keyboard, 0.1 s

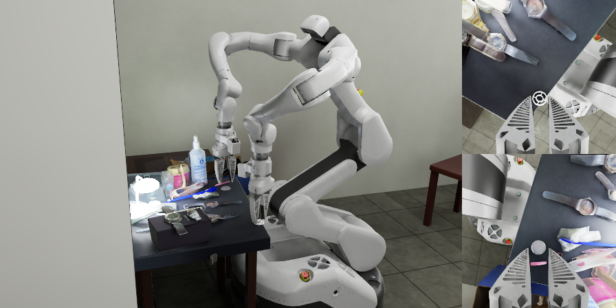R -24 834 1965, 0 100 0, -87 0 -50, 45. L 106 855 1651, 0 100 0, 65 0 76, 41. Camera 877, 0 34 94, 100 0 0

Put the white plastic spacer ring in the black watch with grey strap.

R> z2 L> f2 x1
